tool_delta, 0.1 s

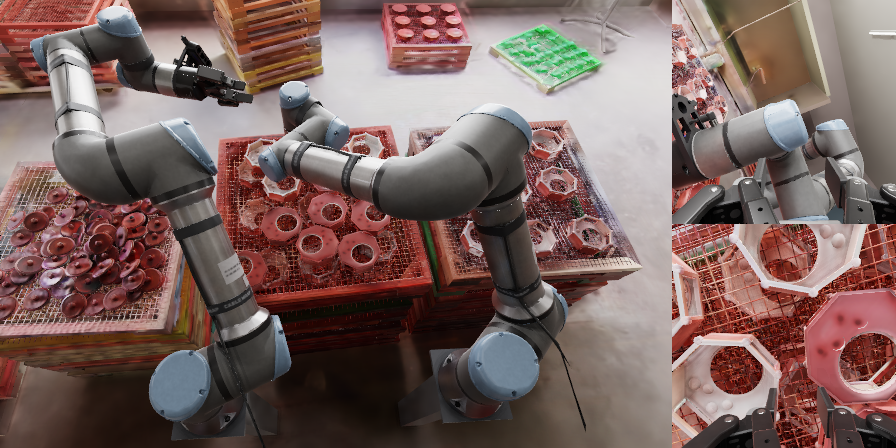R -95 881 728, 1 100 2, 98 0 -18, 38. L -216 582 739, 97 -1 -24, -10 -93 -37, 55. Camera 954, 0 85 53, 100 0 0

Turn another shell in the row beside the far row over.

R516529498498505492499 L500500500500500500501
